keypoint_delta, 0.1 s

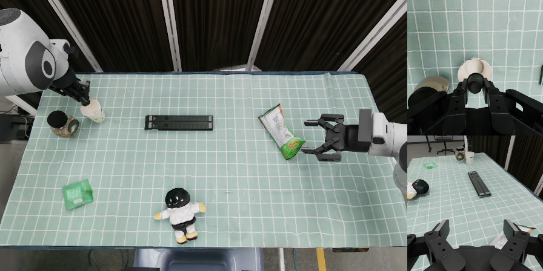R 300 657 259, -85 47 24, 27 0 96, 80. L -431 688 419, 0 100 0, 100 0 -1, 21. Camera 839, -1 93 37, 100 1 0

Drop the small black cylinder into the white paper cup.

R500500500499500495501500504 L502501497479500500521500500
